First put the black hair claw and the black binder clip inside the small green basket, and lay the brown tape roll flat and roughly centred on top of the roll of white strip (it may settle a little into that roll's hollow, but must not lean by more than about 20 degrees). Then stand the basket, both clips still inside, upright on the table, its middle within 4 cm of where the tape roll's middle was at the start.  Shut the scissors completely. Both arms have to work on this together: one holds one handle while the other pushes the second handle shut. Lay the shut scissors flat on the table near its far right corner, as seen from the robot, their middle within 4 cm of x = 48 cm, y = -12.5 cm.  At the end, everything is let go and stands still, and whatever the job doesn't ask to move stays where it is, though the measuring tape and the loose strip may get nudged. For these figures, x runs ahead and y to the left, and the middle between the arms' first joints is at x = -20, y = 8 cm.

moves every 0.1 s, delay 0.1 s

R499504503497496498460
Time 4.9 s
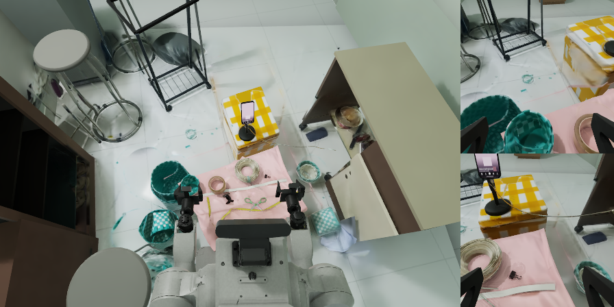C566 R570814353496533594600499505089e572808194 L448818351498535594600503501089e457808191

R497511506495493496460
R496515511492489493468
R495518514490486492488
R496517516490484491500
R499517516491485491500
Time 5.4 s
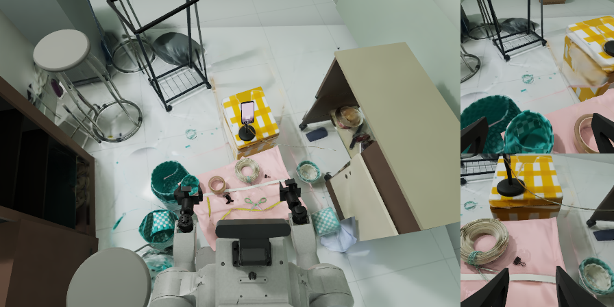C566 R567821356483546587597492523042e584809201 L448818351498535594600503501089e457808191

R498518515490485491500
R498518515490485491500
R498517516490485490500
R501517517491486490500
R500516516491486491500
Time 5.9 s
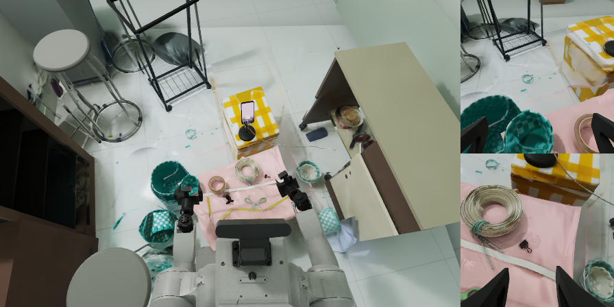C566 R563831362469564571585485551042e607808219 L448818351498535594600503501089e457808191

R501517516490486490500
R501516517490486490500
R502514519491486491500
R504513520491486491500
R504514520491486490500
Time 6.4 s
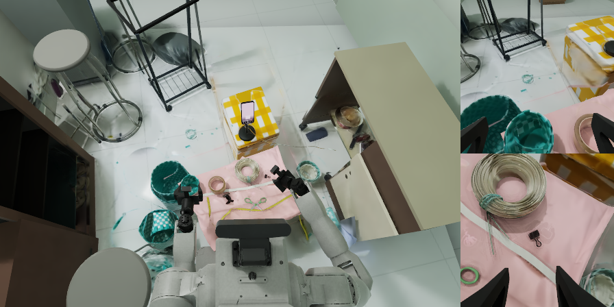C566 R560840367463580548565485574042e623802241 L448818351498535594600503501089e457808191

R503515520490486490500
R502516521490485490500e512480556
R502516522489484489500e507480559
R501517523488482488500e502479561
R500518524488481488500e496479564
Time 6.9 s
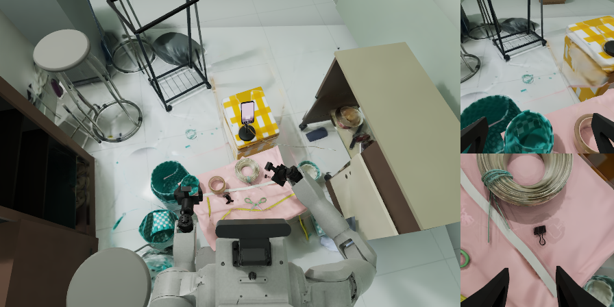C566 R558849372467590527545490589042e628795262 L448818351498535594600503501089e457808191

R500518525487481488500e491480563
R502513521490485491500e491485550
R502512519493490493500e489490537
R498510516497494496500e488496524
R495508510499497499500
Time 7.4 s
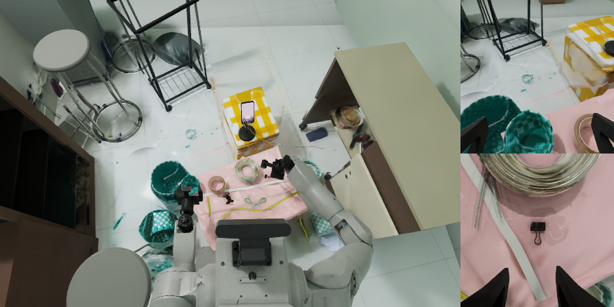C566 R559856378475596509526498597042e626790279 L448818351498535594600503501089e457808191

R495509502
R497511500498499499500
R497510500
R496508501498498500500
R496507502
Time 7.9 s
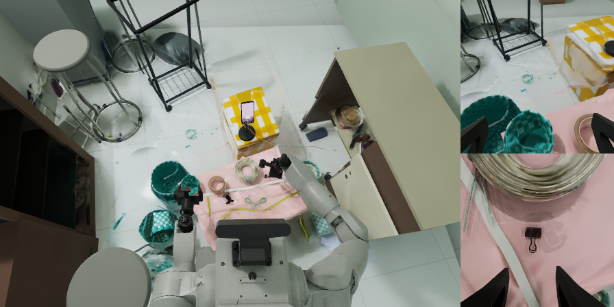C566 R558860379476597506523499597042e623790283 L448818351498535594600503501089e457808191

R498504503
R498502502
R499501501
hold
hold
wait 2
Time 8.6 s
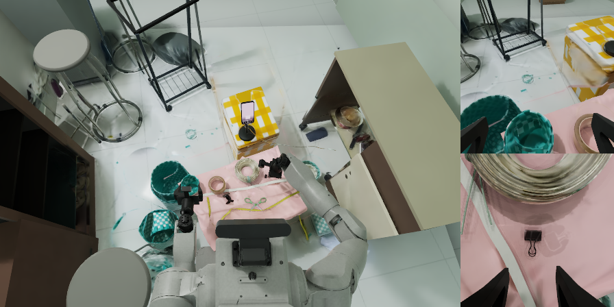C566 R557862380476597505522500598042e621791284 L448818351498535594600503501089e457808191

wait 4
R495513500500501499500
R491522501
R488525500499501500500
R489519499
R493516500500502500500
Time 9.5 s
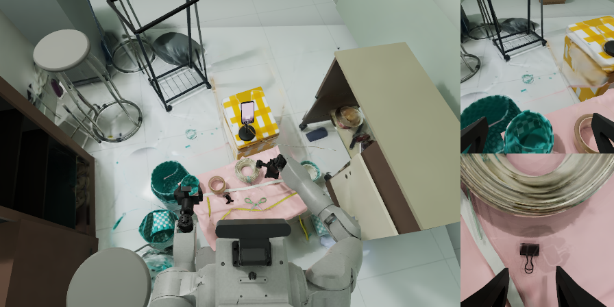C566 R554868381477597505523500597042e617793285 L448818351498535594600503501089e457808191

R496513499
R498508498
R498506499
R499507501
R499508501
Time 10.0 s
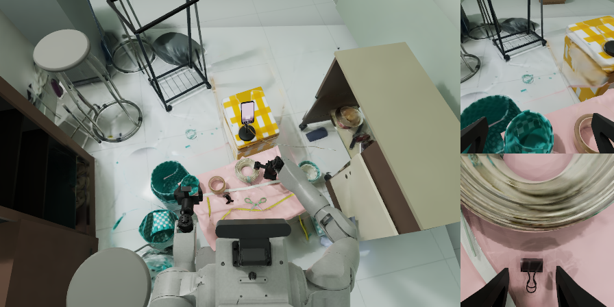C566 R552873381477597506525500597042e614795285 L448818351498535594600503501089e457808191

R498508500
R498508500
R499507500
R499504500e494504497
Re496504497
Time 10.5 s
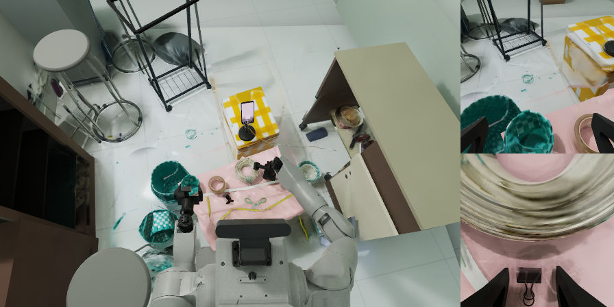C566 R552876382477597506525500597042e612796285 L448818351498535594600503501089e457808191

R498501498
R500501498
R500501498
hold
hold
hold
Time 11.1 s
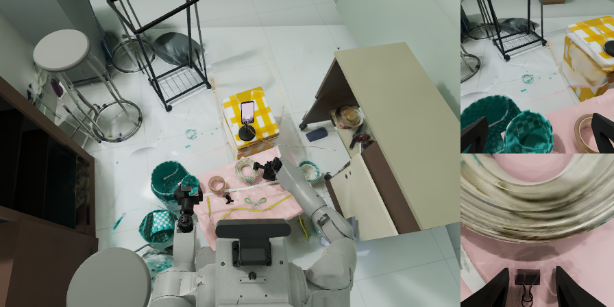C566 R551877382478597507525499597042e610796284 L448818351498535594600503501089e457808191

R501500500500500500460
R501500500500500500460
R500500500500500500474
R500500500500500500480
R500500500500500500479
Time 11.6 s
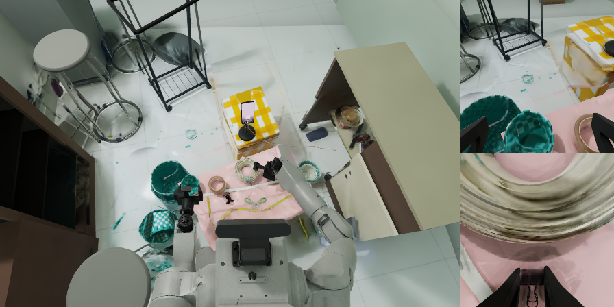C566 R551877382478597506525499597021e611796284 L448818351498535594600503501089e457808191

R500500500500500500479
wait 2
R500488500
R500475500
R501460501
R505452503
R505466506
R504485508
